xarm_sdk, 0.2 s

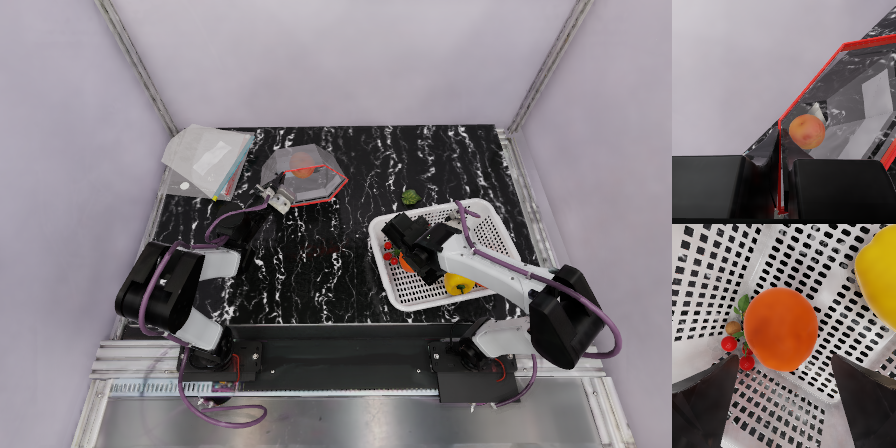R 231 -184 90, 50 -30 -81, -74 -64 -22, 87. L 397 158 216, 83 -54 16, -36 -72 -59, 1. Camera -176 13 948, 51 1 -86, 0 -100 -1
right.set_servo_cartesian([231.4, -183.6, 90.4, -164.8, -32.8, -57.4])
right.set_gripper_position(840)
left.set_servo_cartesian([397.0, 158.4, 215.6, -75.0, -52.1, -134.9])
left.set_gripper_position(13)

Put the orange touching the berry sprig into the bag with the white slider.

right.set_servo_cartesian([248.3, -185.6, 66.5, -165.2, -33.9, -57.2])
right.set_gripper_position(850)
left.set_servo_cartesian([396.8, 158.4, 215.7, -75.0, -52.2, -134.9])
left.set_gripper_position(0)
